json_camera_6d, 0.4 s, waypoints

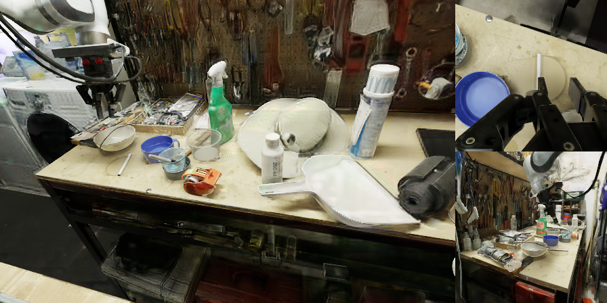R -360 -110 697, 9 99 15, -100 8 2, 30. Camera 447, -8 -82 -56
{"arm": {"position": [-0.360, -0.110, 0.697], "rotation": [-0.003, 0.149, -0.989, -0.996, 0.084, 0.016], "gripper": 0.030}}

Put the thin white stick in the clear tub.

{"arm": {"position": [-0.344, -0.018, 0.755], "rotation": [0.012, 0.338, -0.941, -0.997, 0.082, 0.017], "gripper": 0.030}}
